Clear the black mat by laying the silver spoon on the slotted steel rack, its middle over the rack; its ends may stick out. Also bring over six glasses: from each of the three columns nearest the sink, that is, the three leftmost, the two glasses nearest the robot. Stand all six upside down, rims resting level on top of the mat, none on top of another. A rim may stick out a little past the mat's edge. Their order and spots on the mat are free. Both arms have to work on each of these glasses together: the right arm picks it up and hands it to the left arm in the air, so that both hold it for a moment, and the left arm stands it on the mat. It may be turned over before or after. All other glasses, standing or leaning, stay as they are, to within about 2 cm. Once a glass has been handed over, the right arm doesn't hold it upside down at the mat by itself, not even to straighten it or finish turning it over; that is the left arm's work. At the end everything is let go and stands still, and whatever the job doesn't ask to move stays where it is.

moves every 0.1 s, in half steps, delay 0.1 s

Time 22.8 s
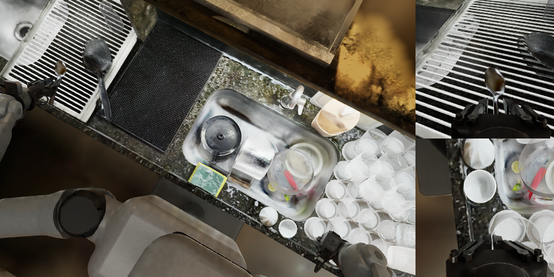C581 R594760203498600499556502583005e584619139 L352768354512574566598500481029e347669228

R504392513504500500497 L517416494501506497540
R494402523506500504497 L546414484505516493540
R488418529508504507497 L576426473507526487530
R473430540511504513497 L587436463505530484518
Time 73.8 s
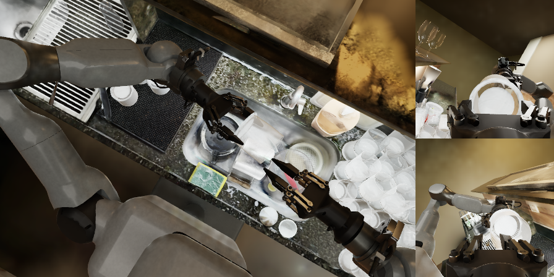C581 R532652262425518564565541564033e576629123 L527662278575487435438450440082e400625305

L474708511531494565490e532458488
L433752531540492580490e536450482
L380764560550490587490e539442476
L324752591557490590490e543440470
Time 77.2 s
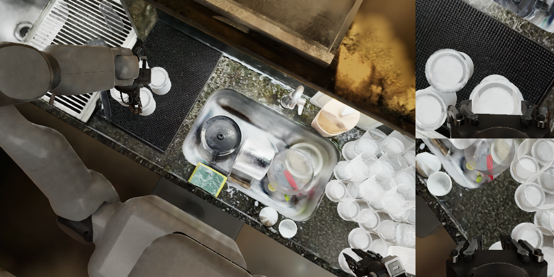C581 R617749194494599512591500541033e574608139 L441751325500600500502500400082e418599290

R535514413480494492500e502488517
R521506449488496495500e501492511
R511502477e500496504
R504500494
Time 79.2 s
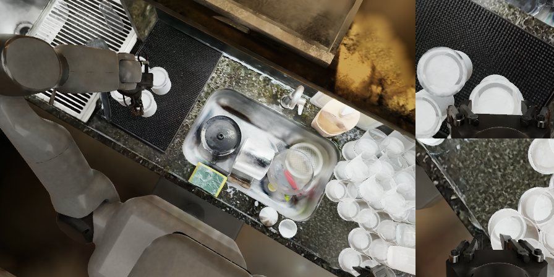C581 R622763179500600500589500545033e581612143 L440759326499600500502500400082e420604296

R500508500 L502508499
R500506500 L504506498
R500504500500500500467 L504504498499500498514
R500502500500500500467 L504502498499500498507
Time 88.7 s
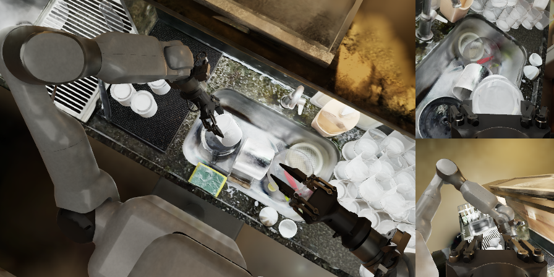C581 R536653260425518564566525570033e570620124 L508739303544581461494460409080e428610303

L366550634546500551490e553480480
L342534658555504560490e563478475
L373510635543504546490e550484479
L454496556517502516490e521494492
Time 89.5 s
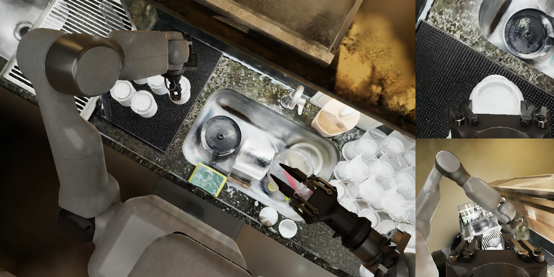C581 R536653260425518564566525570033e570620124 L473752337499600499502499400080e443605298

L500498504
L500500504
hold
R504506500e500500500
R514522502496502496500e501500502
R530548503492504488500e504498504
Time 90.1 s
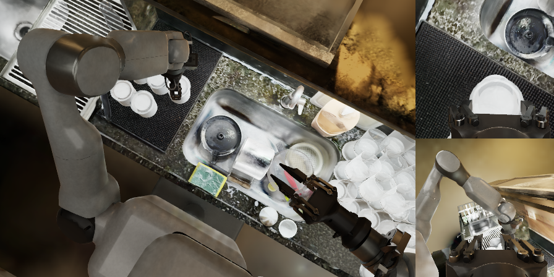C581 R537655259426519564567525570033e570620124 L473752337499600500502500400080e444605298

R548570503487506484500e509498509
R564590499483506479500e515498512
R580608494480506474500e519498515
R592624487477508471500e520498517
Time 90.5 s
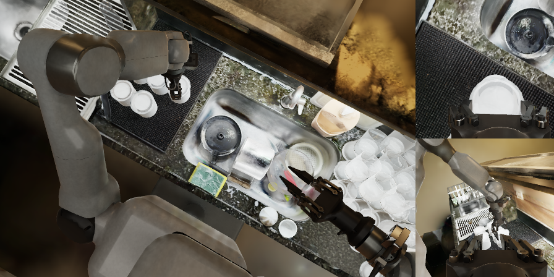C581 R547670259431535564572522566033e572620126 L473752337499600500502500400080e444605298

R604636475473508469500e521498519
R614642460472506467500e523498520
R625646446469506464500e523500520
R631648432466506463500e524500521
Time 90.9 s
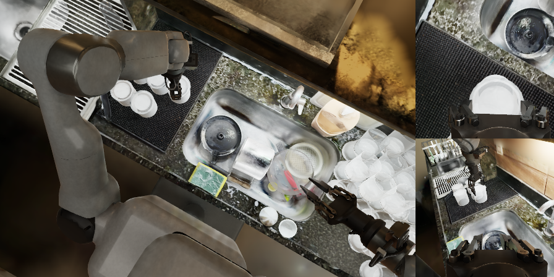C581 R569698252446563557579515559033e575619129 L473752337499600500502500400080e444605298

R634642419464504464500e524502521
R634634406464502464500e525502523
R633622395465500466500e524502521
R627610387463500467500e523504520
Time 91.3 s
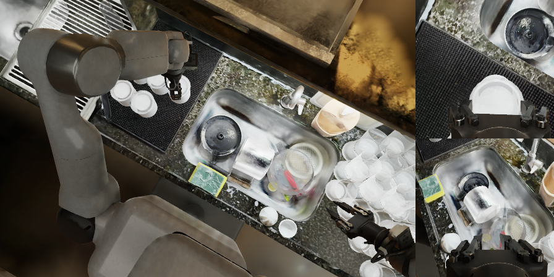C581 R597726234468587538583506555033e580620133 L473752337499600500502500400080e444605298

R620596386464498469500e521506519
R608578390469496473500e520506517
R597564395470496477500e517504516
R583550407474496479500e516504514
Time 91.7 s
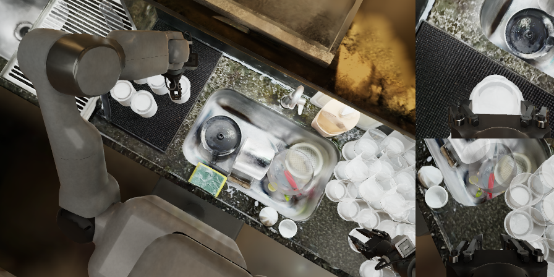C581 R623746208491599512582501557033e584620136 L473752337499600500502500400080e444605298

R565536425479496484500e513504512
R547526443485496488500e509504509
R529516468492498493500e505502506
R509508487e504502503
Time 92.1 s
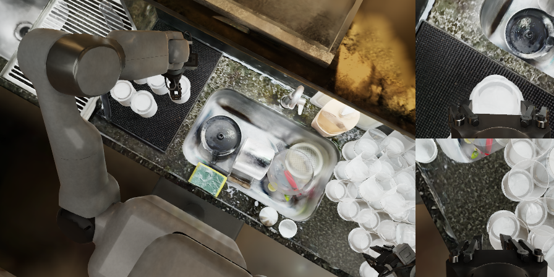C581 R633750197499600501581500559033e585621138 L473752337499600500502500400080e444605298

R503504496
R502502499
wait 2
R501514502 L500506500
R500524500 L500514500
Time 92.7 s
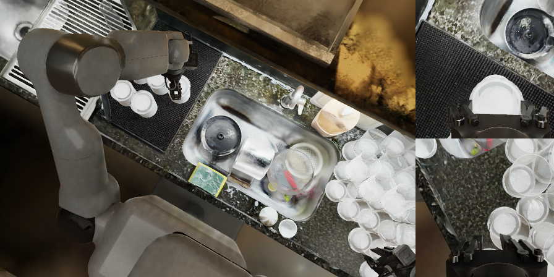C581 R634752196500600501581499559033e586621138 L473752338499600500502500400080e443606298

R496528497 L501516497e483514515
R496528497 L502516499e479514517
R497530499 L504518498
R498528496 L504516498
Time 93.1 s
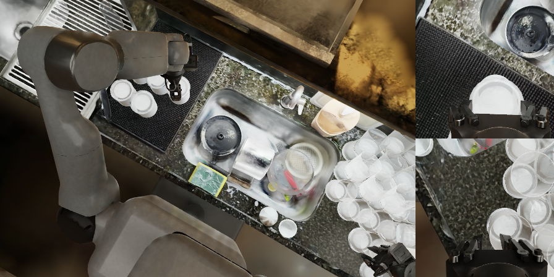C581 R634756196500600501581499559033e588623139 L472755338499600500503500400080e442608300

R498528496 L504516498499500498507
R501530497 L506516499
R499528498 L504516498
R498520496 L504512498
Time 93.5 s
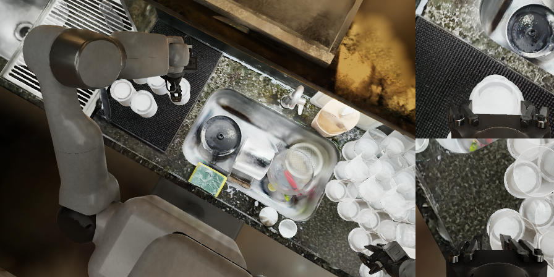C581 R634762196500600501581499559033e590626139 L472759337499600500503500400080e442610302

R498514496 L504508498
R501510497 L504506500
R501506497 L506504499e489506505
R501504497498500501467 L506502499501502497514e488504504
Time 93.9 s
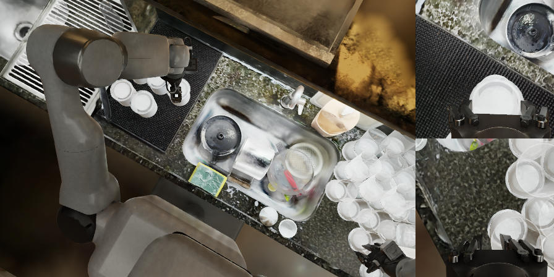C581 R633764196500600501581500559033e591627140 L472761337499600500503500400080e442611303

R501502497498500501467 L504500498501502497510
R500500500500500500478 L503500496500500500507
hold
hold
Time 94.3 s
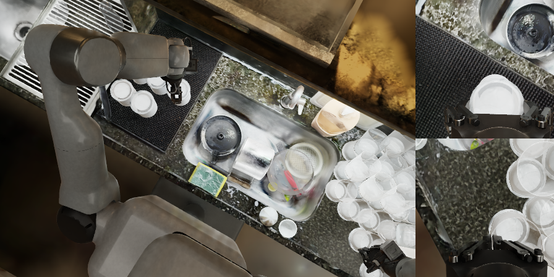C581 R633764195500600500581500559005e591627140 L473761337499600500502500400089e441611303

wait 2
R501472502 L500484500
R501442502 L500468500
R500406509 L500450500
R496386513503500501497 L497442499
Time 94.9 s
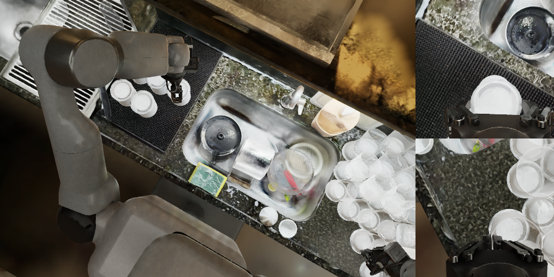C581 R632755195498600499581502559005e587623138 L473755337500600500502500400089e439608301

R471390532511502508497 L508438489494502492500
R452404547516504514497 L519438479487502484500
R433418554519504520497 L531438469483502475500
R430426557520504521497 L539440462479504472500
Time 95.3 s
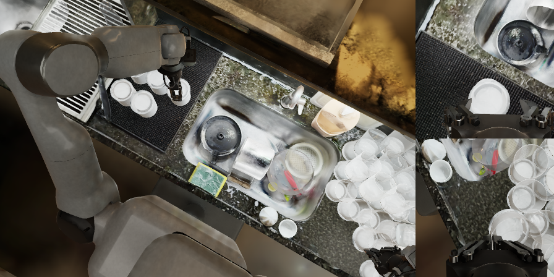C581 R623738202489599507582505557005e580617135 L477744334508599493500493400089e434603296

R429428560520504521497 L541440457478504471500
R428430561520504521497 L546438459478504469500
R425430560521504523497 L546438459477504467500
R424430558521504523497e480492492 L546438459478504469500
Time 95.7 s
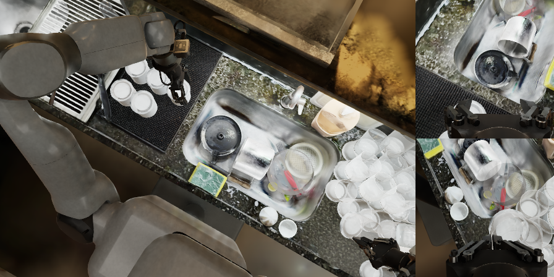C581 R608724214473594521583512555005e576617131 L486732324529593476494477403089e422602294

R427430559520504521497e481488494 L545438460478504469500
R427430555518504522497 L546438459478506469500
R423432556519504524497 L545438460478504469500
R421430557519504524497 L546438457478504469500
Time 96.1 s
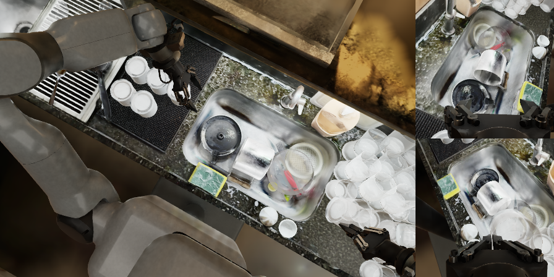C581 R590708227457582537582519553005e572617129 L496717314549576458482462409089e412606295

R421430557519504524497e487504488 L543440456476504470500
R420430558521504523497e489504487 L545440455476506470500
R422432555520504521497 L544442458476506470500
R420432556519504524497 L543442456475504468500
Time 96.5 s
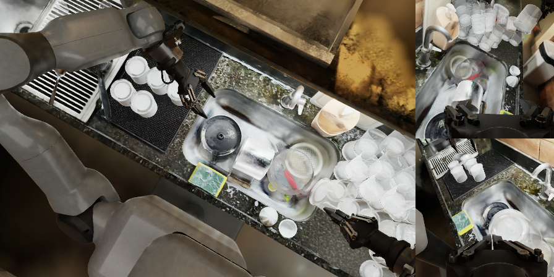C581 R574695239445568549580527553005e571618126 L506704305562555445469452418089e406612298

R420430556519504524497 L543442456476504470500
R419430556521502523497 L541440453476506470500
R418430555521502523497 L543440452478506469500
R416430556521502523497 L541442453476504470500
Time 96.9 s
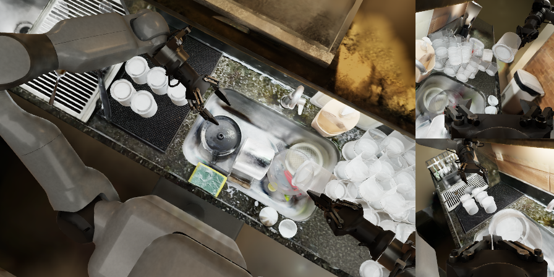C581 R561682249438552558578533553005e571622124 L514693297570533437457448426089e403618302

R417432553521502523497 L541440453476506470500
R418434550519502524497 L541442453476506470500
R421436548518502522497 L541442453475506468500e508550534
R421434548520502521497 L540442451475506468500e513554534
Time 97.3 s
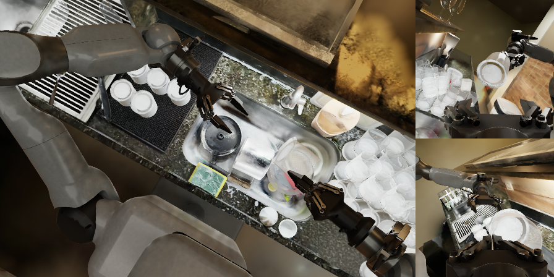C581 R546669261434533567574539555005e574626123 L523680288572505431443448436089e404625307

R432444539516500519497 L534450461478506475500
R443456529513498516497 L526460467484506481500
R467474514508500507497 L513480482490504489500
R483492502 L503496492e498514505
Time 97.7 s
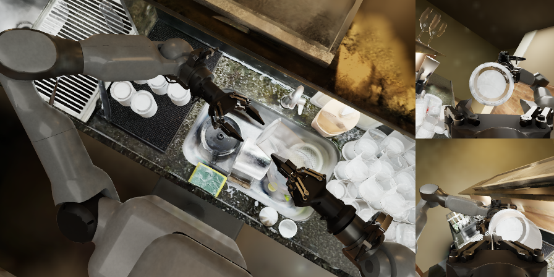C581 R535660269432519571571542557005e579630124 L529671281569484429432451445089e407632312

R496496500 Le492510502
R498494501
R498494501
R497494499
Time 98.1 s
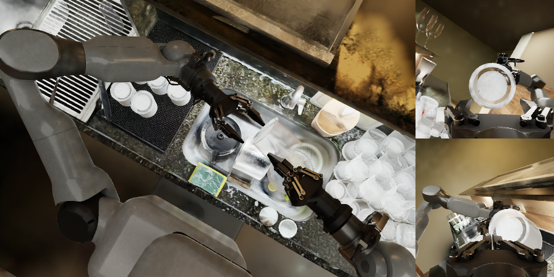C581 R534660269432518571571541557005e579631124 L529670280568482429431451446089e408634313

R499494498
R499496498
hold
hold
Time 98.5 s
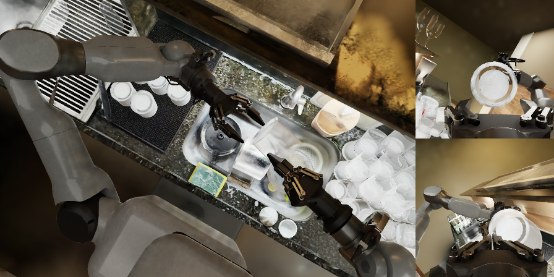C581 R533659269432518571571541558005e579631124 L529670280568482429432451446089e408634313

hold
L512492496
L523484493503500501500
L533474486
L536466482
L531470482e513498503
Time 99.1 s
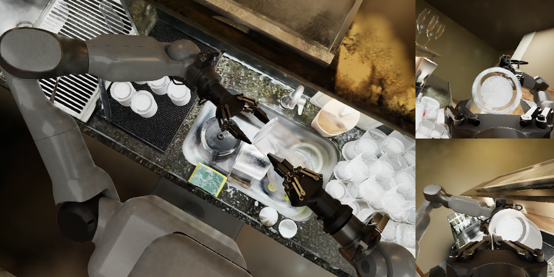C581 R533659269432518571570541558005e579631124 L535666279569483429432451445089e410632313

L523476484e508502503
L511488490499500498460
L504496494498500501460
L501500497500500500460
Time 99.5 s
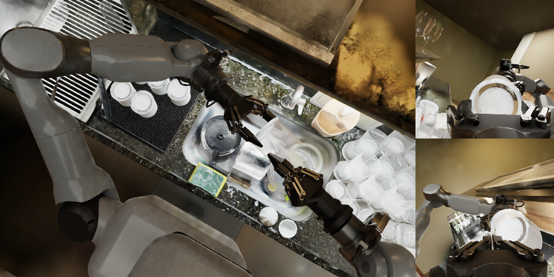C581 R534659269432518571571541558005e579631124 L538663277569483429432451445083e412632313

L501500497500502500460
L501500497500502500460
hold
hold
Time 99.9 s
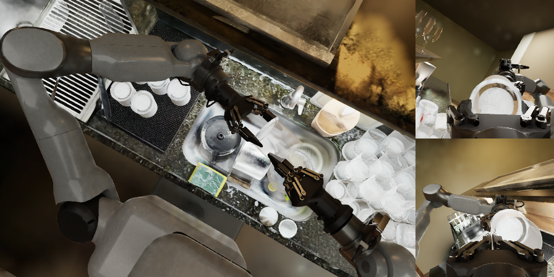C581 R534659269432518571571541558005e579631124 L538663277569483429432451446083e412632313

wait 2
R498500501500498500531
R498500501500498500531
R500502500498500501524
R503506501498500501507
R502506499
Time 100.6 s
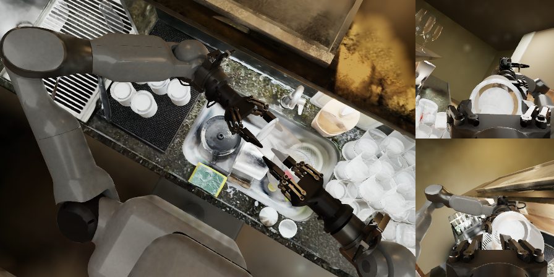C581 R533658269431517571570541558033e579631124 L538664277568484429432451446083e412632313

R500504500
hold
R518472482 L482478518
R536442464 L466458535
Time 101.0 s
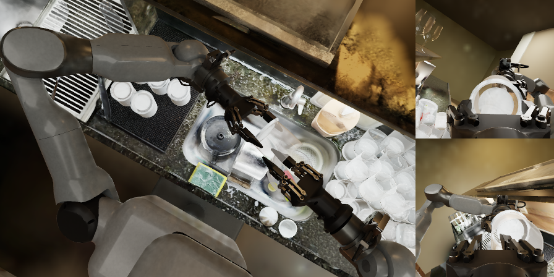C581 R533658268430517570569542559033e579631124 L538663277568483429432450446083e412632313

R535454480 L476466532
R516482496 L493490513
hold
hold
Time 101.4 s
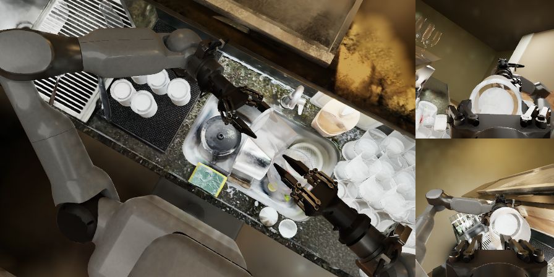C581 R538652265431517570570541558033e574629121 L534658281568483429432451446083e408630311

hold
L500518496503500505490e499496498
L504570485512498523490e504486494
L499640476523498546490e510470488
L476698474534498563490e516458483
L436740489545496576490e518450478
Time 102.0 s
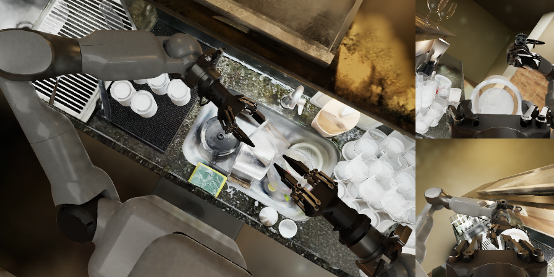C581 R538651264431517570570541558033e574629121 L533685278570516430449443436083e410625309

L387758516557496583490e520442472
L340750551567498585490e521440467
L302714586572500580490e521440462
L282662610573504573490e518442460
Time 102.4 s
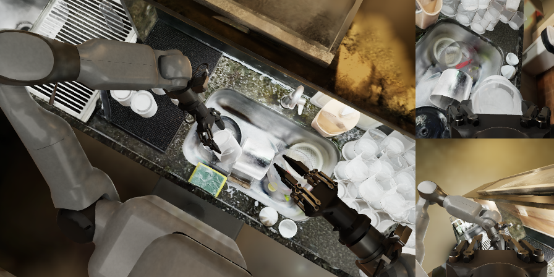C581 R538651264431517570570541558033e574629121 L508732286546574451479455413083e413616304

L287606620567506562490e516448461
L317556612557508552490e513458464
L359524589544508538490e508468471
L417506553526506521490e504480482
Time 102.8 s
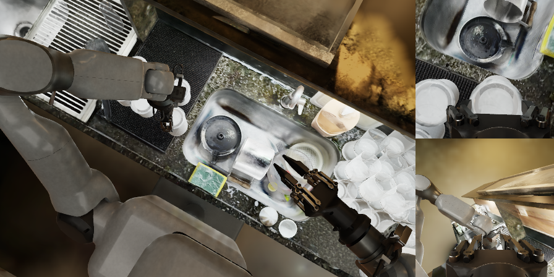C581 R538651264431517570570541558033e574629121 L467752310506599492486493401083e416606297

L465500520511502508490e502490490
L492498506
hold
L500500504
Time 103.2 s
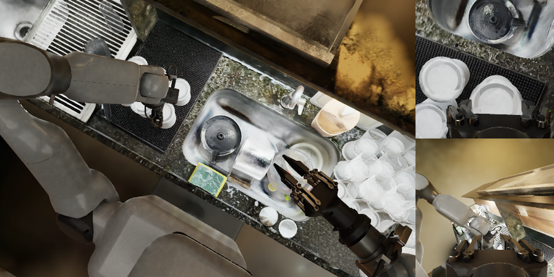C581 R538651264431517570570541558033e574629121 L460752314500600499485499401083e417604295

hold
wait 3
L500512500
L500524500
L499520498e545494504
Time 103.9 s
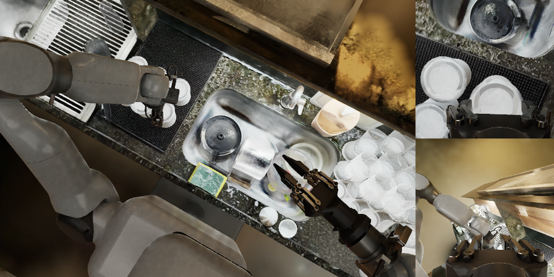C581 R538651264431517570570541558033e574629121 L460754315499600500485500401083e419604296

L501520497500500500507e555490502
L495526503
L494524496
L496514497
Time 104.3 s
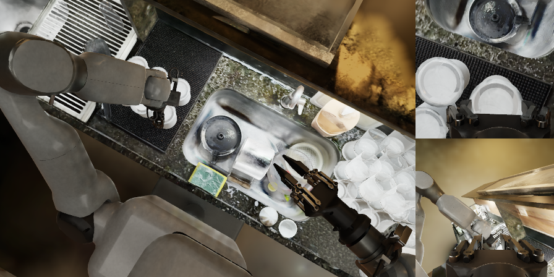C581 R538651264431517570570541558033e574629121 L460758315500600501484501401084e425605297

L498508501e527496500
L499508498e530494498
L496506500
L497504499498500501514
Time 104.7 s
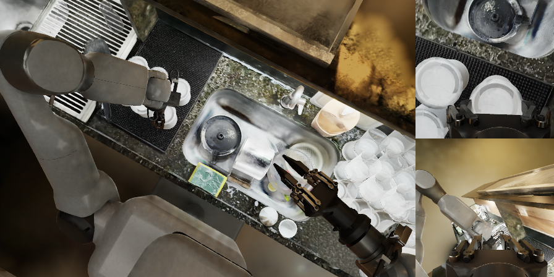C581 R538651264431517570570541558033e574629121 L461760315500600501484501401084e429605298

L497504499498500501506
L496502502500500500505
hold
hold
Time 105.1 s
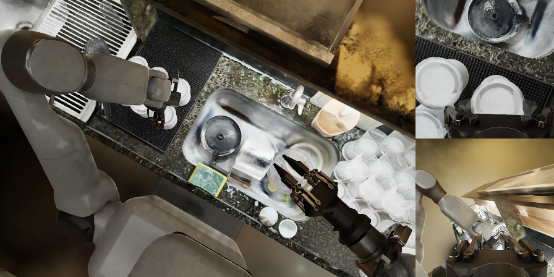C581 R538651264431517570570541558033e574629121 L460760315499600500484500401089e429604298

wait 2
L500472500
L500444500
L501410502
L500392500
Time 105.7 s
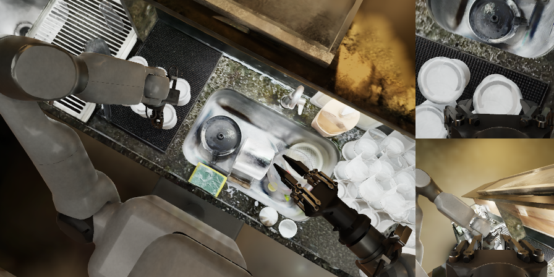C581 R538651264431517570570541558033e574629121 L460750314499600499484499401089e426598290

L501386502e480436403
L499390503e481446404
L499436503
L501478506
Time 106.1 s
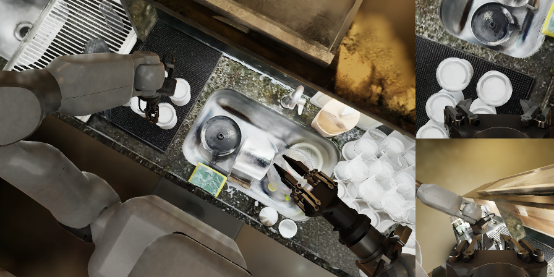C581 R538651264431517570570541558033e574629121 L460730315500600501484501401089e422589275

hold
hold
hold
hold
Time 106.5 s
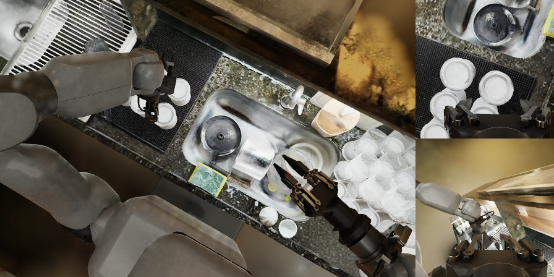C581 R538651264431517570570541558033e574629121 L460730315500600500484500401089e422588274

hold
hold
hold
hold
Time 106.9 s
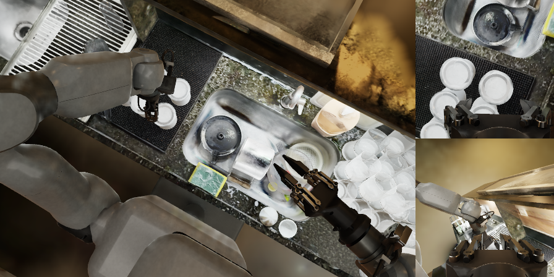C581 R538651264431517570570541558033e574629121 L460730315500600500484500401089e422588274

hold
hold
hold
hold
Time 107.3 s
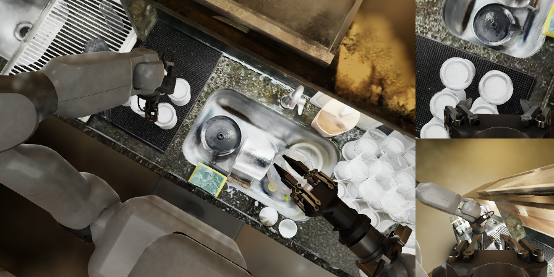C581 R538651264431517570570541558033e574629121 L460730315499600500484500401089e422588273

done
